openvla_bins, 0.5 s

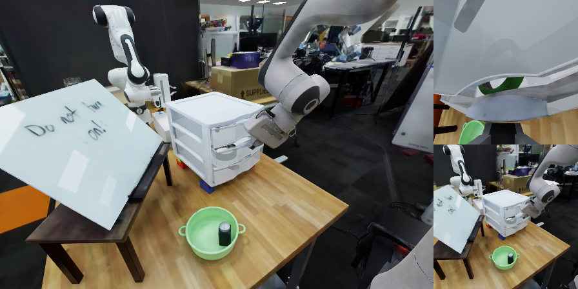R 122 3 650, -67 66 34, 64 27 72, 0. Camera 536, -3 -87 -50

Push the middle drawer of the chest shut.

121 124 135 132 130 133 0
